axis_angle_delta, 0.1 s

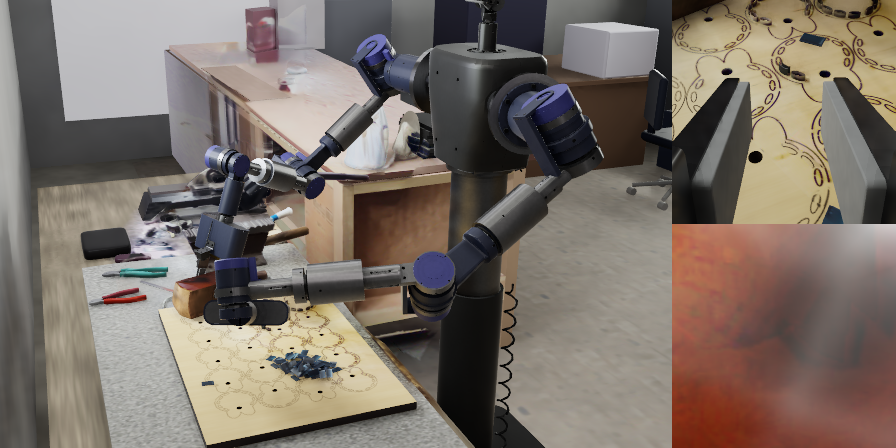R 616 -112 68, 32 13 -94, 39 -92 0, 77. L 573 192 135, -31 -84 -44, -94 35 0, 22. Camera 926 1683 889, -32 -88 -34, -94 34 0

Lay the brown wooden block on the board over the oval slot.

right gripper: 6.6
left position: 0.2 0.2 0.0; rotation: -0.32 -0.93 -0.16 0.1; gripper: 2.1
